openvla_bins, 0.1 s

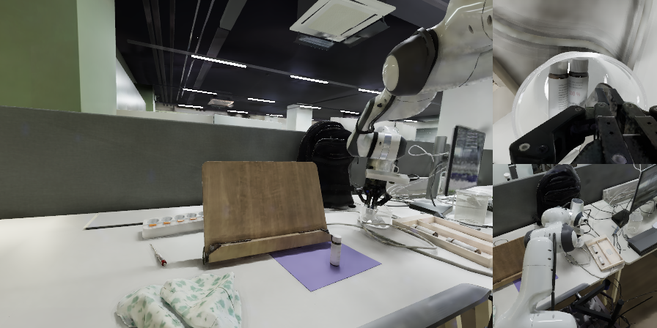R 517 197 823, -13 98 12, -93 -16 34, 9. Camera 305, 5 -99 -10

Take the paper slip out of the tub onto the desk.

129 122 127 128 128 128 18
